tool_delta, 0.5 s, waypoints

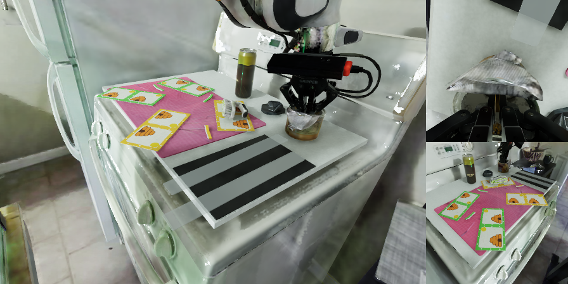R 240 254 526, 19 98 6, -81 12 57, 8. Camera 348, 2 54 84, 100 -4 0

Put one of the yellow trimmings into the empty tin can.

R500501494496497499492
